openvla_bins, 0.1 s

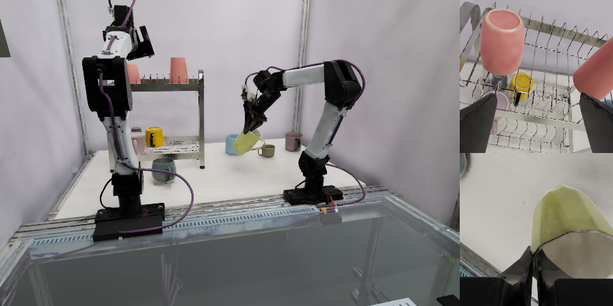R 64 -91 1156, -62 60 51, 72 16 68, 4. L -355 -365 1083, -19 -22 96, 95 -30 12, 85. Camera 469, 0 -95 -31

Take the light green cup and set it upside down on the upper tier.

126 127 125 129 126 134 0 136 132 122 125 132 119 242
